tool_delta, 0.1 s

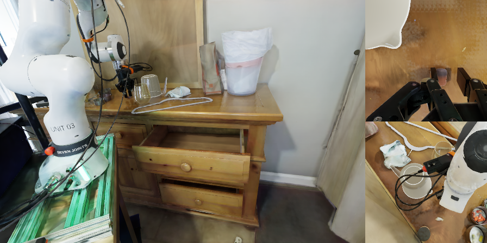R -379 330 1089, 0 100 -2, -52 -1 -86, 32. Camera 352, -4 45 89, 100 9 0

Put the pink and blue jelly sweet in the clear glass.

R496493511502499502501
